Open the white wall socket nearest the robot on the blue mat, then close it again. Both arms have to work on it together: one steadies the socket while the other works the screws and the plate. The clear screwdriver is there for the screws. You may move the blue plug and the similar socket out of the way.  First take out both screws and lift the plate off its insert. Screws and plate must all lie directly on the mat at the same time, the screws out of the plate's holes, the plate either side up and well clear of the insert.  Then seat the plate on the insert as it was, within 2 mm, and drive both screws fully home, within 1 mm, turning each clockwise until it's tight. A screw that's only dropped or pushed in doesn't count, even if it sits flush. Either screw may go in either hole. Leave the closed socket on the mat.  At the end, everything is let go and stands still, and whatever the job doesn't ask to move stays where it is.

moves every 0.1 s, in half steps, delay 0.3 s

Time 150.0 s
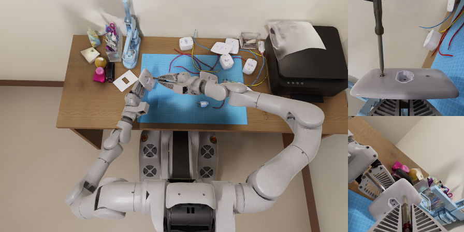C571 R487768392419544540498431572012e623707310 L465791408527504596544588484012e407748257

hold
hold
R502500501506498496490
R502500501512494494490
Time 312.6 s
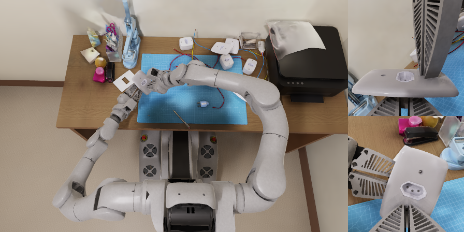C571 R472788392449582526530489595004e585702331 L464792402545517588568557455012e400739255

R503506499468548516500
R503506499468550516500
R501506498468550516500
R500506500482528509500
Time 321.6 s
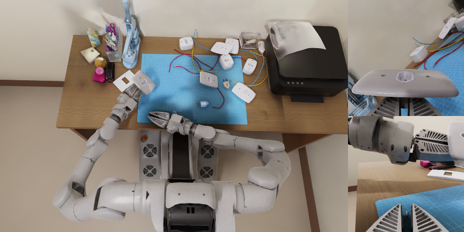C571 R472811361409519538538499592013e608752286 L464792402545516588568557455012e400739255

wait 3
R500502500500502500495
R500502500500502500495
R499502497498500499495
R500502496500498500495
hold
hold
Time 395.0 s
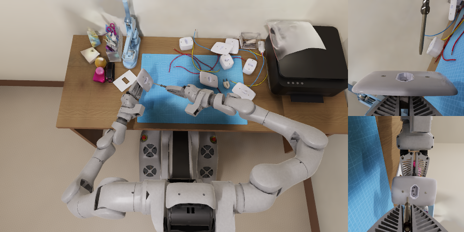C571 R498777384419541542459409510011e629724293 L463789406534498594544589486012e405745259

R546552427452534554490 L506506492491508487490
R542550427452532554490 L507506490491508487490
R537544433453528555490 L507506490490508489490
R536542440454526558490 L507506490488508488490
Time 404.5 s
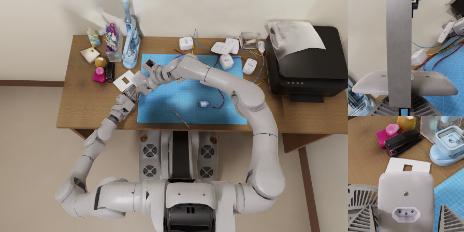C571 R463789398448582526555509583099e573707331 L463794402549511587568557455012e401740260

R500500500501500498495
R500500500501500498495
R502500501501500498490
R502500501498500499490
R502500501500500500490
R500498500501500498490
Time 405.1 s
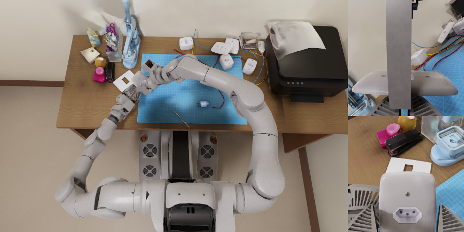C571 R463789397448582526555509583092e572708331 L463794402549511587568557455012e401740260

R500498500500500500490
R500498500500500500490
R500500500500500500505
hold
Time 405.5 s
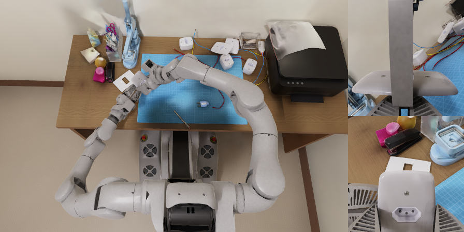C571 R463789397449582526555508583084e572707331 L463794402549511587568557455012e401740260

hold
hold
hold
hold
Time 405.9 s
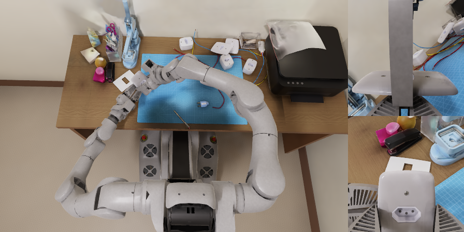C571 R463789398449582526555508583084e572707331 L463794402549511587568557455012e401740260

L500500500500500500521
L500500500500500500521
L500500500500500500517
hold
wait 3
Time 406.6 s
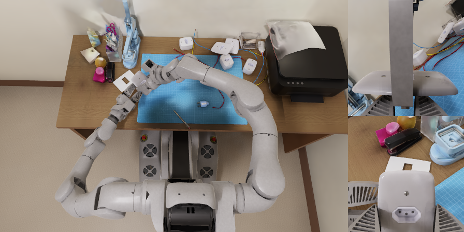C571 R463789398449582526555508583084e572707331 L463794402549511587568557455031e401740260

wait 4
L492500489
L486498478
L479494456
L470494441
L483502456
R512504497501498498500 L486494455
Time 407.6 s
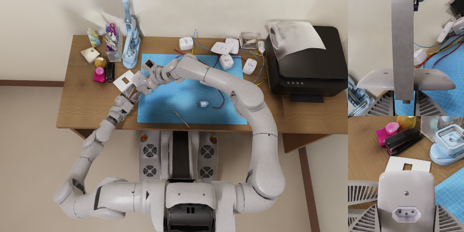C571 R463789398449582526555508583084e572707331 L460793399549511587568558455031e399739258

R526510492500494496500 L476474448
R535512492501494494500 L474478434
R523506498 L489494455
R537512493502494492500 L494486457
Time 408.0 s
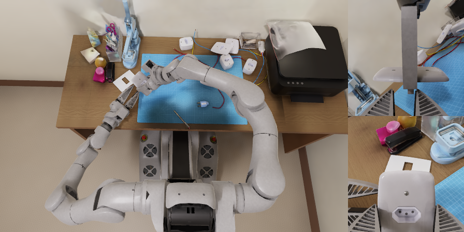C571 R465790397449583525554508584084e573707331 L455790391548510587568558455031e396733252

R557520488503488488500 L486460455
R567524486503488488500 L488460443
R543512494501494494500 L497486456
R533520496501494494500 L499494462
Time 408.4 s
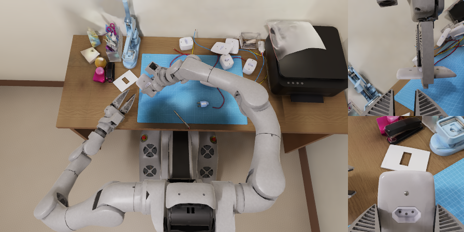C571 R471792395452585523550505586084e577706331 L450784382548510587568558456031e392725245

R534532494501494494500 L492478470
R532532493501494494500 L495480469
R520522496 L497490474
R508522497 L499494479
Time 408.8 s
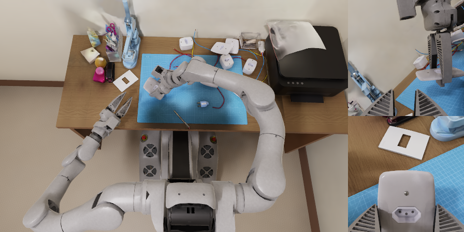C571 R481797393456587522545501589084e582705330 L448778375549510587568558455031e390716240

R504526497 L497490483
R502526496 L498490486
R501520498 L500494487
R500518500 L500496491
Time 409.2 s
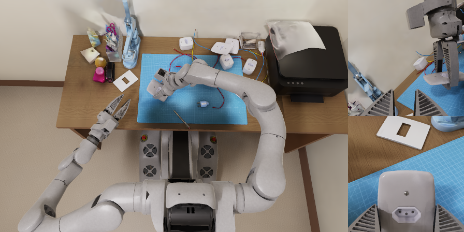C571 R484801392457588521543499590084e584706330 L447775371549511587568558455031e389713236

R498516499 L502498496
R499514497 L503498499
R499512497
R501512498
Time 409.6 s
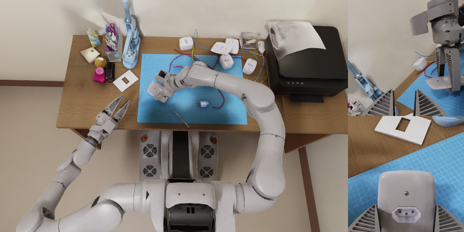C571 R484805392457588521544499590084e584708330 L446773369549511587568558455031e389711234

R501512498
R499510497
R498506499
hold
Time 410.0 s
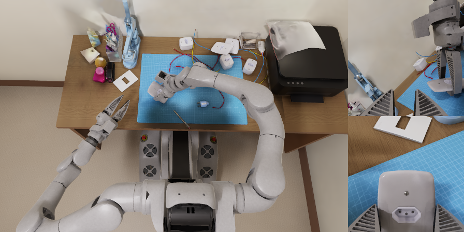C571 R484807392457588521544499590084e584709329 L447773369549511587568558455031e389711234

hold
hold
hold
hold
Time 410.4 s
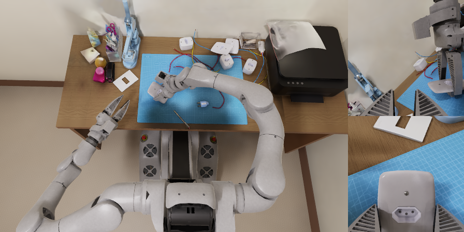C571 R484808392457588521544500590084e583710329 L447773369549511587568558455031e389711234

hold
hold
hold
R500502500
R500504500
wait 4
R501502498500500500517
R501502498500500500517
R500500500500500500510
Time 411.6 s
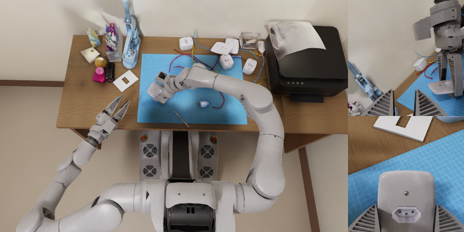C571 R484808392457588521543499590084e583710329 L447773369549511587568558455031e389711234

hold
hold
hold
hold
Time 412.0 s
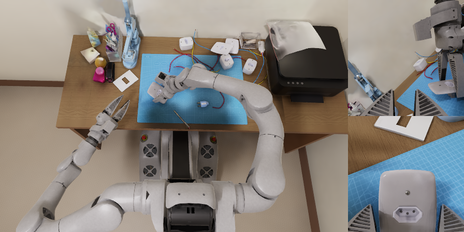C571 R484809392457588521543500590098e584710329 L447773369549511587568558455031e389711234

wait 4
R508488497
R512476494
R521454488
R527434484
R541416475
R550404466
R546414469
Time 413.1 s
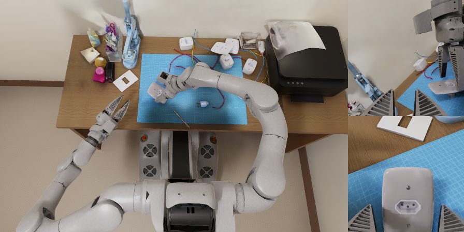C571 R487803390457588521543499590098e588707329 L447773369549511587568558455031e389711234

R539430474
R526450479
R519462485
R509478491
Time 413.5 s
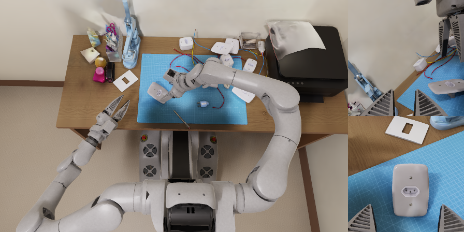C571 R496787383457588521543500590098e599698327 L447773369549511587568558455031e389711234

R502488496
R497494496
R497494496
R497496496
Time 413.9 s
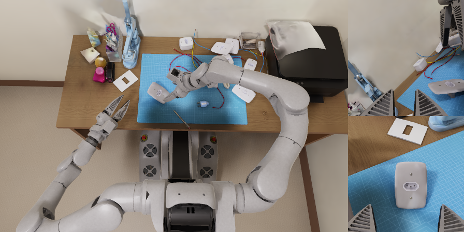C571 R499781381457588521543499590098e603695326 L447773369549511587568558455031e389711234

R497496496
R499496497
hold
hold
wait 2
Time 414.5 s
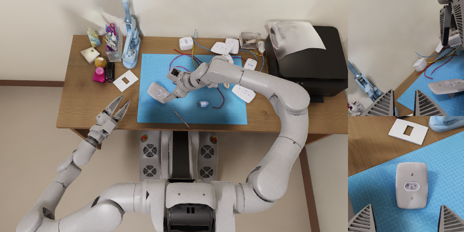C571 R499781381457588521543500590098e603695326 L447773369549511587568558455031e389711234

hold
hold
hold
hold
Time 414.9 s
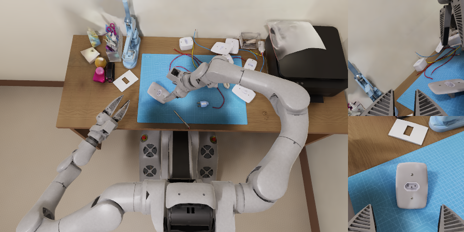C571 R499781381457588521543500590098e603695326 L447773369549511587568558455031e389711234

hold
hold
hold
hold
